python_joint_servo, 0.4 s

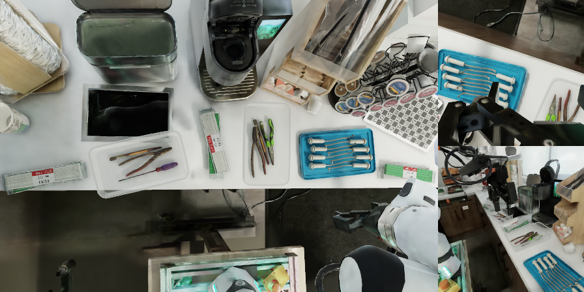R joints -9 -37 -16 -138 -20 106 -31, 322 -227 299, -1 -18 -98, -22 96 -17, 88. Camera 447 205 891, 6 -16 -98, -2 -99 16
arm.servo_j([-0.153, -0.639, -0.286, -2.410, -0.353, 1.846, -0.534])
arm.gripper.move(0.088)

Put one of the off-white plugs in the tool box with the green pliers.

arm.servo_j([-0.176, -0.557, -0.290, -2.401, -0.324, 1.886, -0.357])
arm.gripper.move(0.043)
